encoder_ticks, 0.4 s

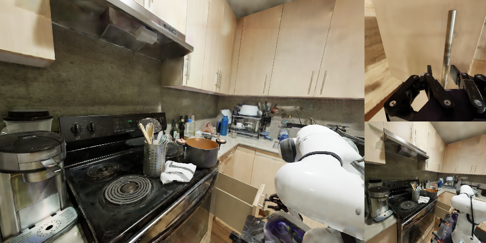R joints -84 74 -18 -83 96 108 -68, 643 101 293, 20 83 -51, 3 52 85, 42. Camera -376 149 967, 80 58 -17, 59 -80 6
1093,2888,1849,1107,3143,3280,1271,42

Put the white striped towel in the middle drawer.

1115,2754,1814,954,3099,3247,1224,82
